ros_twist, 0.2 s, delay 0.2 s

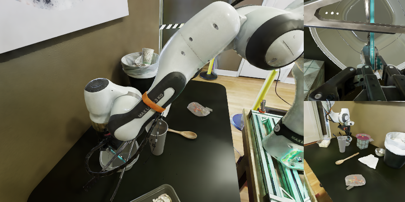R 699 261 93, 13 -5 -99, 10 99 -4, 17. Camera 359 558 645, 32 -74 -60, -93 -38 -2

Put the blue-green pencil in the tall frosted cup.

twist: {linear: {x: 0.000, y: 0.000, z: 0.000}, angular: {x: -0.01, y: 0.02, z: 0.00}}
gripper: {position: 0.017}
